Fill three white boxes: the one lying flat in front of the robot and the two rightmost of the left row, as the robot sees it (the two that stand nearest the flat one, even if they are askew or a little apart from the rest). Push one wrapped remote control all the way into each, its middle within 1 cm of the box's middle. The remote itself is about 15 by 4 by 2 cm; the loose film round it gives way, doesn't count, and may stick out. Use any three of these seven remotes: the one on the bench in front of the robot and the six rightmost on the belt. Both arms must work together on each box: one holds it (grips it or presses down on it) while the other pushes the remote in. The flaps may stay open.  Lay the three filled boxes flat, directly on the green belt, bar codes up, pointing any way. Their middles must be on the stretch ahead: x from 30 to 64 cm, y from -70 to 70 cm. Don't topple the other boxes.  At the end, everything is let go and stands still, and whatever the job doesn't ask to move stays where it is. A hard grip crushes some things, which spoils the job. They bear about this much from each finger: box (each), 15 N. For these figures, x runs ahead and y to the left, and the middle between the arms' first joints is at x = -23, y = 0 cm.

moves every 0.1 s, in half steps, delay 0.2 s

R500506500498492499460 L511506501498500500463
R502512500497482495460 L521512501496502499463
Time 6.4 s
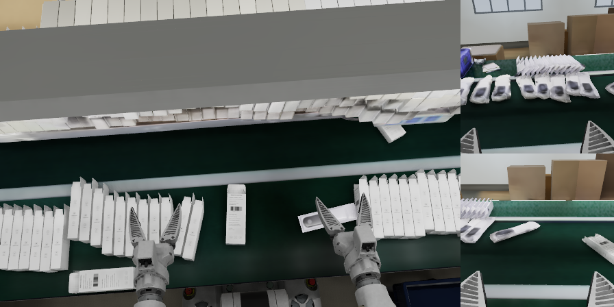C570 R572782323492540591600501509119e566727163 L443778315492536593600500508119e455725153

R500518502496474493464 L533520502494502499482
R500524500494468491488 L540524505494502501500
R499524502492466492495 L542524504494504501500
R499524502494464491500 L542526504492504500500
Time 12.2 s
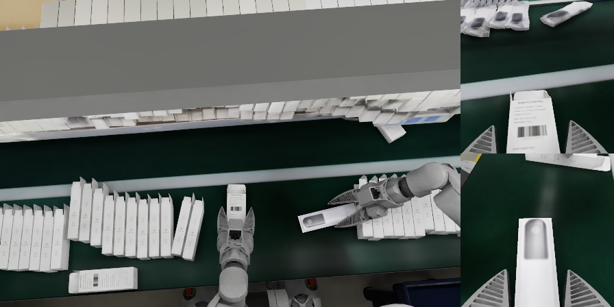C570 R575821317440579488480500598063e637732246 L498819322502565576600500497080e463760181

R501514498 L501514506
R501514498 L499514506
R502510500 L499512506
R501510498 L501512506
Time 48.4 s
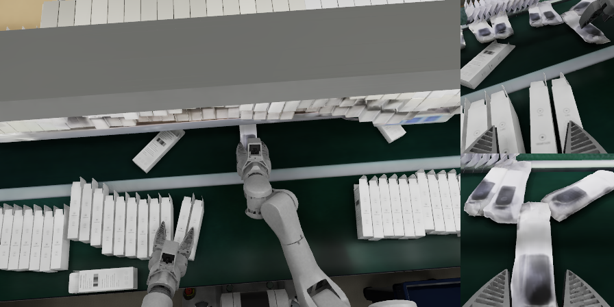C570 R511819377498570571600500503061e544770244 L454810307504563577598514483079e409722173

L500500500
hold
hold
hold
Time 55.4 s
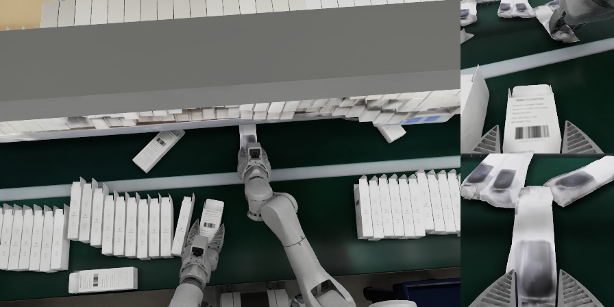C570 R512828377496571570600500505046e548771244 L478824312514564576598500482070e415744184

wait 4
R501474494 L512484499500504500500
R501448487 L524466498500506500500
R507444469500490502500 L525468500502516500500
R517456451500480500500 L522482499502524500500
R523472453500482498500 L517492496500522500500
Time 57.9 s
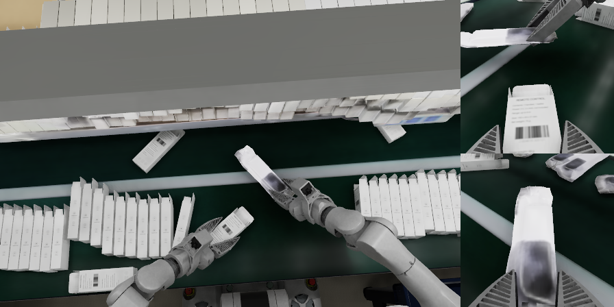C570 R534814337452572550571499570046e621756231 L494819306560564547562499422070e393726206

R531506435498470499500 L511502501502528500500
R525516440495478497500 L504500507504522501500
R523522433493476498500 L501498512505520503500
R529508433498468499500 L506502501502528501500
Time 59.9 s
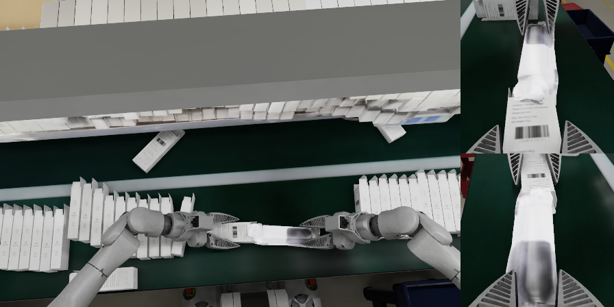C570 R549818302435576503506501600045e638729225 L500823304577564501502499400070e393734235

R493504506501494498500 L500504502502504501500
R495504505e492522508 L500506500502506501500
R497502503e489524499 L499504502
R497498503 L499502504
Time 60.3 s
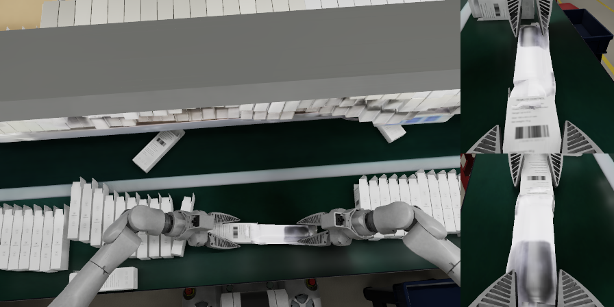C570 R548819303436577501502500600045e638731228 L500824304577563499500499400070e394735236

R499502496
R501504494
R501504494
R499502496
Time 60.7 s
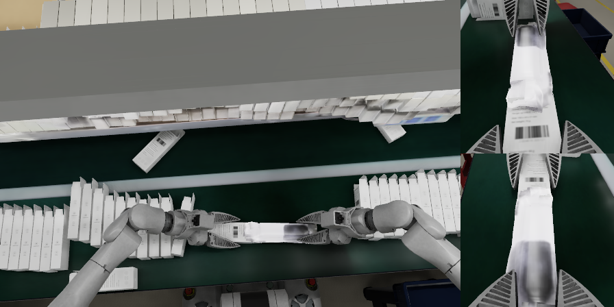C570 R547818304436577502503500600045e637733228 L500824304577563499499500400070e394736237

hold
hold
hold
R496506499500498500500
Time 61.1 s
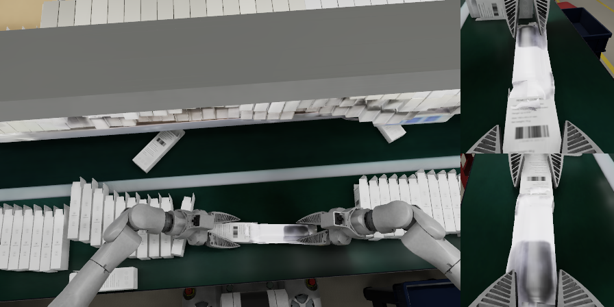C570 R547819304436577502502500600045e637733228 L500824305577563499499500400070e394736237

R492514500
R494512510502498500500
R492510510e486528503
R490510511e483536496
R486508510501502504500
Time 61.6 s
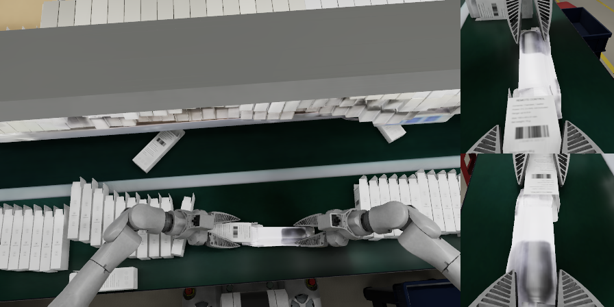C570 R546822303437577500500500600045e637734229 L500824305577563499499500400070e394736237

R492504508
R491502506
R485502506
R481500507e488522503
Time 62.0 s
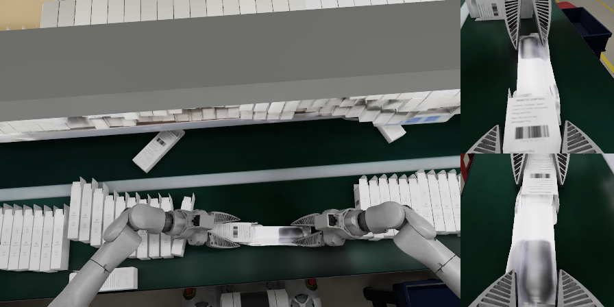C570 R543823303435576500500500600045e634739229 L500824305577563499499500400070e394736237

R482498509e486524501
R479498505
R481498505
R481498507
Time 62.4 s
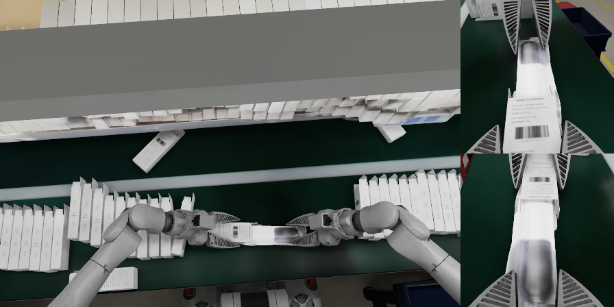C570 R539824303435576500500500600045e633741229 L500824304577563499499500400070e394736237

R481500507500500502500
R481500507
R484500510501502504500
R483500508
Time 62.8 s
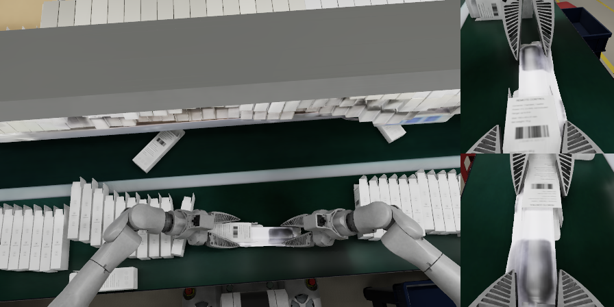C570 R535824303435576499499501600045e632743231 L500824304577563499499500400070e394736237

R481502507
R481502507
R482500509503502503500
R482500509
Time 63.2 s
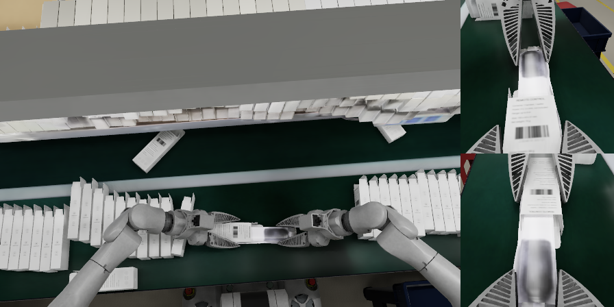C570 R532824303434575499500501600045e631745231 L500824304577563499499500400070e394736237

R481500505
R481500507
R481498507
R481498507
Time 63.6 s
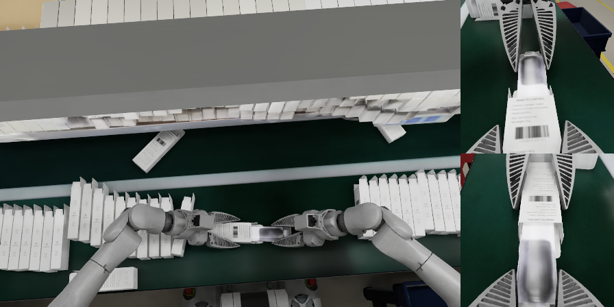C570 R528825303433574500500500600045e629747232 L500824304577563499499500400070e394736237

R479498507500500502500
R481498507
R488500509
R489502507
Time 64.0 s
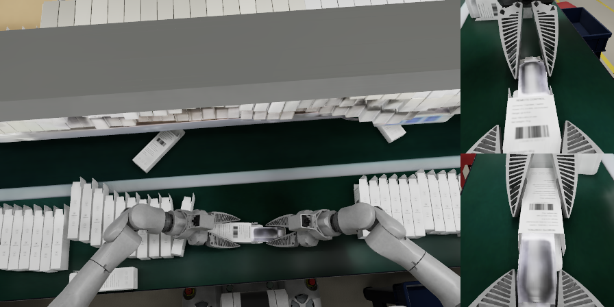C570 R523824303432573500500500600045e628749233 L500824304577563499499500400070e394736237

R489500505
R489498505
R489498505
R491500504
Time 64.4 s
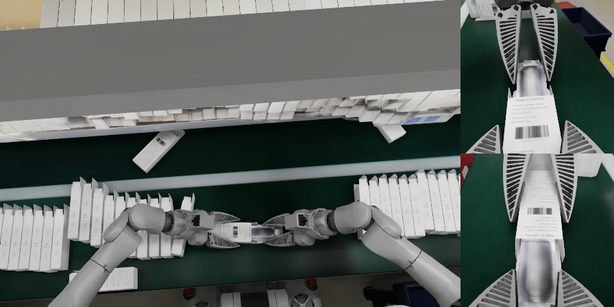C570 R521825304432573499500501600045e626751235 L500824304577563499499500400070e394736237

R495500505
R499500504
hold
hold
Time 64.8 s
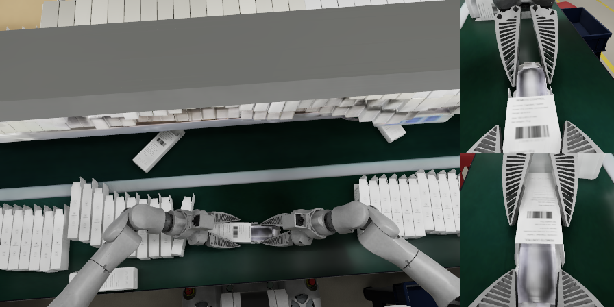C570 R520824304432573499500500600045e626752235 L500824304577564499499500400070e394736237

R503498503500502500517
R504498501500502500517
R535494500500502492511
R563492495498502484500
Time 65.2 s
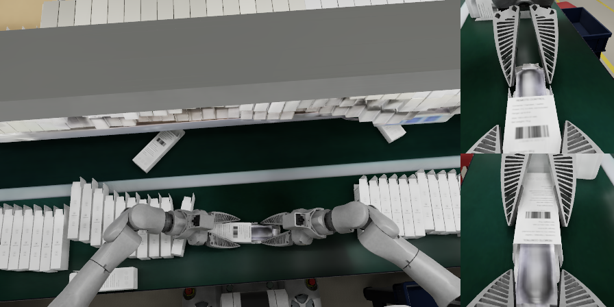C570 R520824305432573500500500600059e627750235 L500824304577564499499500400070e394736237

R561496489498500482500
R540504505497500486500
R528508528497500488500
R515506546501500494500
